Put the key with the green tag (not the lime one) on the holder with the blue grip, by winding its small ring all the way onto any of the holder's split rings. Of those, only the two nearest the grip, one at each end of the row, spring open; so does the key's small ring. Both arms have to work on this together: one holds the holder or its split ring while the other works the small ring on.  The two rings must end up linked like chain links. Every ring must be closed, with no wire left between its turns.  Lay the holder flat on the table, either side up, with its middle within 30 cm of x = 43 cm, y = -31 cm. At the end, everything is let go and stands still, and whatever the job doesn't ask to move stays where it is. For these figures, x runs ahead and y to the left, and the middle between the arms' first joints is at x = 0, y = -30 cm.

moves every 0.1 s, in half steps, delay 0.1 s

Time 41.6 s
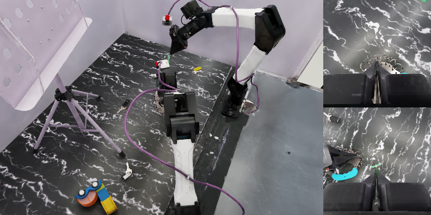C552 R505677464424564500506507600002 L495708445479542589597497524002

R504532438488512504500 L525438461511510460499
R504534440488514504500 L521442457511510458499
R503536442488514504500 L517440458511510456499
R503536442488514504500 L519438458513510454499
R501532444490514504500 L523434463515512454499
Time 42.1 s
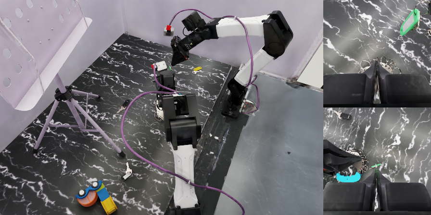C552 R506683451424565497510517598002 L499705437491543590595478520002

R501530446490514504500 L527434461517512454499
R501528450492512504500 L527432463517512454499
R499526454494512504500 L527432463517512454499
R499524460498510504500 L527430463519512454499
R499520464500510504500 L527430465519512456499
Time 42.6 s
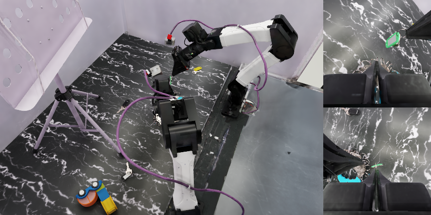C552 R507687441424565496514523596002 L503701430503542591589458516002

R499514478500508504500 L523436473517510464499
R498512482502508504500 L516444484515508474499
R498512484502506504500 L512448494512506482499
R499514480504504502500 L508454496510504488499
R500512486504504502500 L504458496508504490499
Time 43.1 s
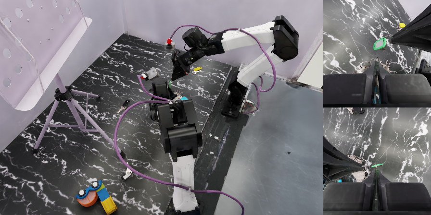C552 R506689435424564496517525595002 L506698426513536592582443511002

R500510490504504504500 L502458496508504492499
R502512488504504504500 L502458496508504492499
R502514484504504504500 L500462496508502494499
R500512482 L500474498506502496499
R500510490504504504500 L502492498
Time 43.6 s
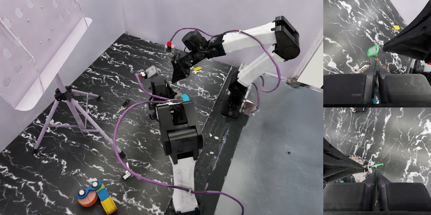C552 R506690432424564497517525595002 L506693426515533593580440508002

R502510496 L502506500
R502510500 L500510500
R502508500 L498510500
R502508500 L498510500
R502508498 L498510500
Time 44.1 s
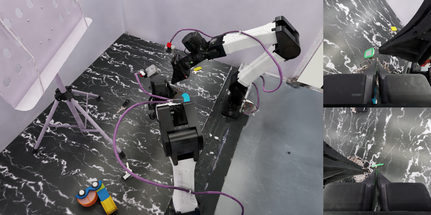C552 R506690431423564498518525595002 L507691425516531594579440507002

R502508498 L498510500
L498510500
L498510500
L498510500
L498508500
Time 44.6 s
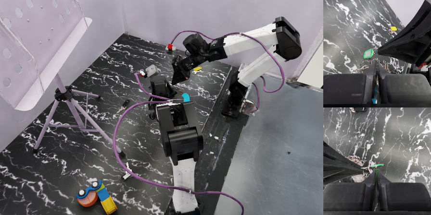C552 R506691431422563499518524595002 L507691425516531594579440507002

L498508500
L500508500
L500508500
L500508500
L498508500
L498506500
L500504500
hold
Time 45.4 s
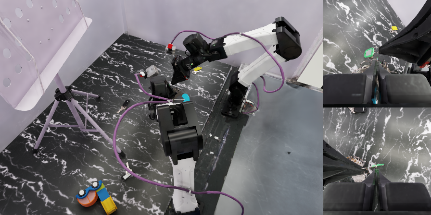C552 R506691431422563499518524595002 L507692425516532593579440507002

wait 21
R500496496
R498492492
R498490488 L498500500
R496488486 L500500502
R494486492
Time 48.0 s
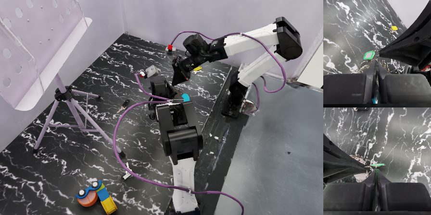C552 R506691429423563497517524596002 L507692425516532593579440507002

R492484496
R492482500
R490480500502506502500
R490478504504504504500
R488478506502504504500
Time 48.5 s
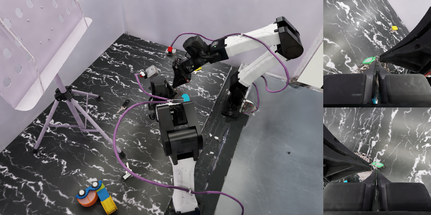C552 R507692426424565497517524595002 L507692425516532593579440507002

R488478506 L498498504
R488478506 L498498504
R486478506502504504500 L500496504
R486478506502502506500 L500494504
R486480506502502506500 L500496504
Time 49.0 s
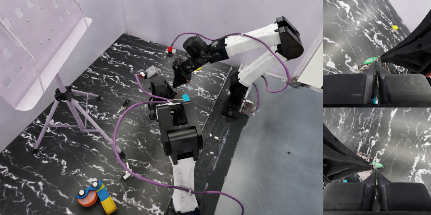C552 R507692426424565498518524595002 L507693425516532593579440507002

R488484502 L498496504
R488488500 L500496502
R490490500
R492492498
R492492498
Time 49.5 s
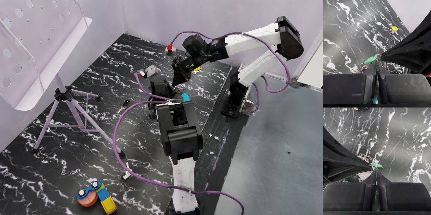C552 R507690427424565500519523595001 L506692426516532593579440507002

R492492498
R492492498
R492492498
R492494498
R494494498
R494494498
R496494496
R496494496
R498496496
R498496498
R498496496
R498496498
R498496496
R498496496
R498496496
R498496496
R498496496
R498498498
R498498498
hold
R496500500
R494500502
R494500504
